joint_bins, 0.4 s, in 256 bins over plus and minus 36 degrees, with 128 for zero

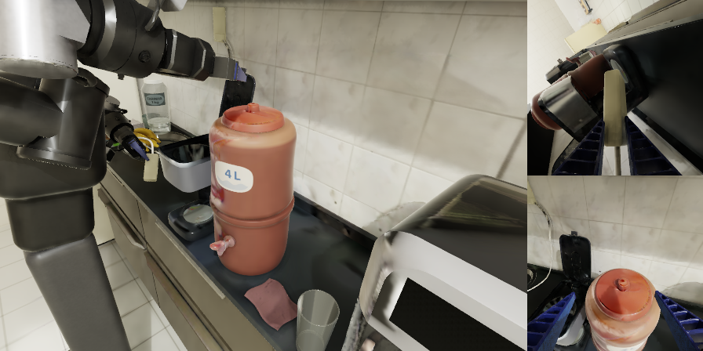R joints 109 -26 -113 -141 -25 -49 14, 240 -311 490, 92 27 -28, 29 -96 3, 103. L joints 1 88 -26 -121 159 42 -37, 246 130 138, 8 -92 -39, 46 39 -80, 26. Camera -68 -761 589, 60 63 -49, 74 -68 4

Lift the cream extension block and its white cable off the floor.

128 128 128 128 128 128 128 255 82 116 123 152 130 147 94 0
